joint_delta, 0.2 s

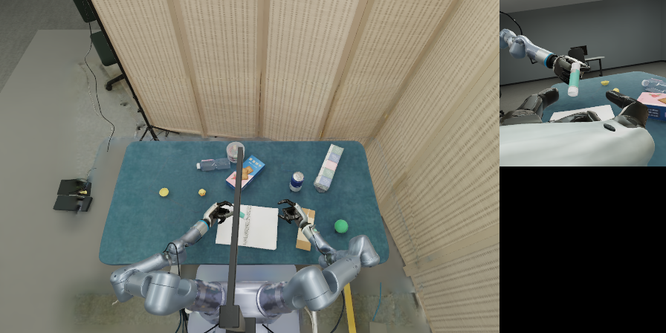R joints 29 -85 3 -80 -85 57 88, 387 -162 155, 8 98 20, 99 -5 -14, 57, tips -5 95 119, -22 142 133, -26 79 87, -42 74 79, -59 69 77. L joints -10 -101 -43 -103 28 21 3, 380 51 166, 17 -98 11, 93 12 -36, 23, tips 2 92 116, 21 117 144, 30 69 105, 44 68 91, 58 62 77. Camera -109 -31 1384, 51 1 -86, 1 -100 0

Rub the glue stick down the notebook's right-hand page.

R520464497543482490582498t500500500i500500500 L507447492503477523469477t500500500i500500500
